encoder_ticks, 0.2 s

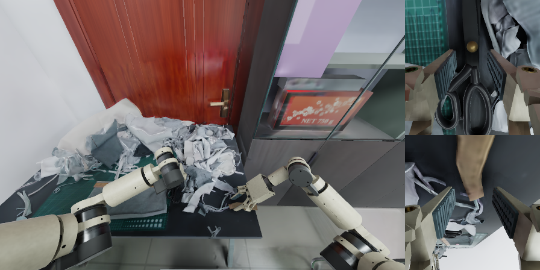R joints 143 -88 50 81 60 -91 -46, 413 -156 35, -6 58 -81, -99 -11 0, 41. L joints -130 -114 149 -68 -3 96 -61, 534 124 38, 31 -1 -95, -3 -100 0, 34. Base. Camera 121 -2 675, 78 0 -63, 0 -100 1
3674,1047,2618,2964,2735,1010,1530,41,567,754,3745,1274,2017,3141,1356,34,0,0,2048

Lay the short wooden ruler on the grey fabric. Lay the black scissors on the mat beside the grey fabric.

3671,1048,2617,2965,2733,1013,1530,42,563,758,3754,1278,2008,3137,1348,34,0,0,2048
